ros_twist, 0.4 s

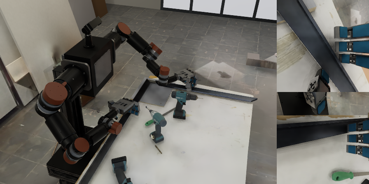R 237 -60 38, 0 1 -100, -71 -70 0, 84, tips -100 -51 144, -127 -152 145, -101 -170 142, -71 -184 139. L 605 464 22, 5 3 -100, 8 100 4, 26, tips -101 62 138, -100 117 136, -63 115 123, -33 122 110. Camera 871 -1475 1294, -28 78 -56, 94 34 0

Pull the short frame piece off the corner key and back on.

right_twist: {linear: {x: 0.000, y: 0.000, z: 0.000}, angular: {x: 0.00, y: 0.00, z: 0.00}}
right_gripper: {position: 0.087}
right_thumb: {thumb_x: 0.000, thumb_y: 0.000, thumb_z: 0.000}
right_index: {index_x: 0.000, index_y: 0.000, index_z: 0.000}
right_middle: {middle_x: 0.000, middle_y: 0.000, middle_z: 0.000}
right_ring: {ring_x: 0.000, ring_y: 0.000, ring_z: 0.000}
left_twist: {linear: {x: -0.016, y: -0.001, z: 0.000}, angular: {x: 0.00, y: -0.02, z: 0.00}}
left_gripper: {position: 0.025}
left_thumb: {thumb_x: 0.000, thumb_y: 0.000, thumb_z: 0.000}
left_index: {index_x: 0.000, index_y: 0.000, index_z: 0.000}
left_middle: {middle_x: 0.000, middle_y: 0.000, middle_z: 0.000}
left_ring: {ring_x: 0.000, ring_y: 0.000, ring_z: 0.000}
